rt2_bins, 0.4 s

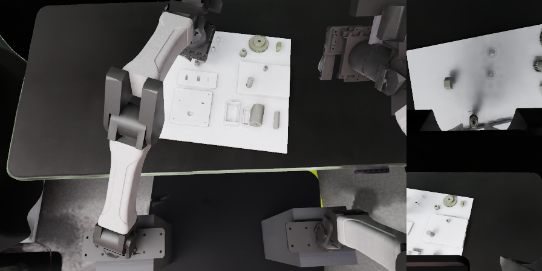R 342 -252 237, 75 0 -66, 1 -100 1, 74. L 499 58 49, 39 -14 -91, -36 -93 -1, 31. Camera -8 54 786, 35 -1 -94, -4 -100 0

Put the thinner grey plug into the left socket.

0 128 128 128 128 128 128 0 141 134 130 124 116 146 149
